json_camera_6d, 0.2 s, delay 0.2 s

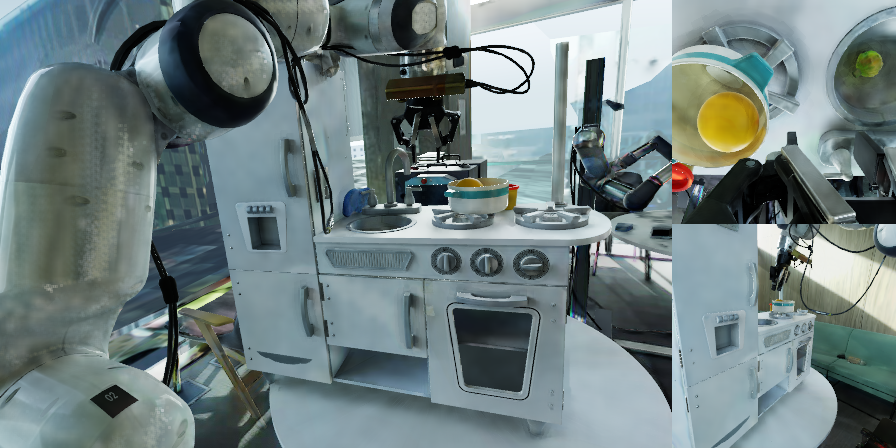R 194 -142 796, 14 87 47, -94 -3 35, 45. Camera 220, -10 -97 -24
{"arm": {"position": [0.194, -0.142, 0.796], "rotation": [-0.316, 0.488, -0.814, -0.938, -0.030, 0.345], "gripper": 0.045}}

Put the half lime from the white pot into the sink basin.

{"arm": {"position": [0.267, -0.117, 0.761], "rotation": [-0.717, 0.350, -0.603, -0.671, -0.112, 0.733], "gripper": 0.045}}
